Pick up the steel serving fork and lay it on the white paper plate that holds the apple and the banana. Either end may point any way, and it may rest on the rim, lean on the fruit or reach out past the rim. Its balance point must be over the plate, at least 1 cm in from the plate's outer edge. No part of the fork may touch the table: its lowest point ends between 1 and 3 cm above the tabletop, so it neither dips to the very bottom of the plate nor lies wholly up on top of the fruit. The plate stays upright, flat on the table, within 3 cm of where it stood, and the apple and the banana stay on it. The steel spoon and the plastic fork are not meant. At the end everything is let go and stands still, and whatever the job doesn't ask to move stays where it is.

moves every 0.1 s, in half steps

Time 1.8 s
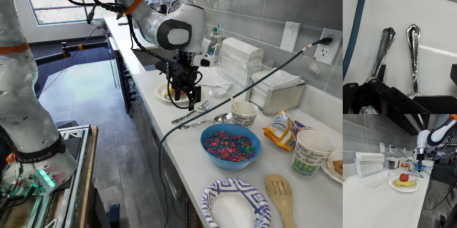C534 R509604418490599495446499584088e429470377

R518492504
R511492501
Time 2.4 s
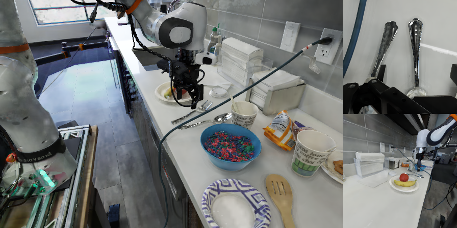C534 R511603418492599494444500583088e429470377

hold
R511510511502498496473
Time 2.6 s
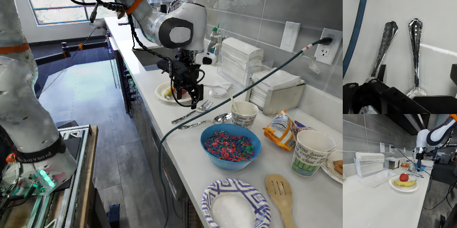C534 R511603418492599494444500583087e429470377

R525516526505496493473
R535536538509494488460
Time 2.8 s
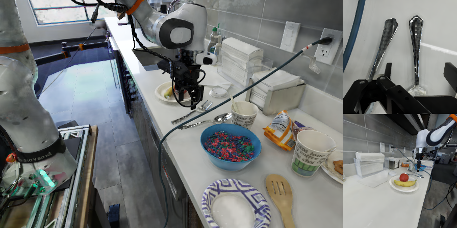C534 R513604419493600495443500582069e430470378

R543554548510492484460
R534566540509494488470
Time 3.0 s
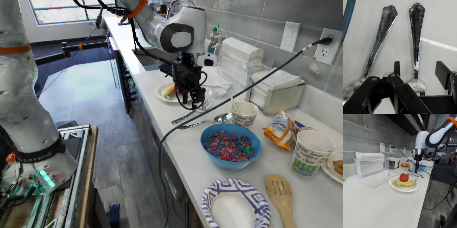C534 R515607422497600497442500581048e433472379

R526570530507496492481
R518556519503498495491
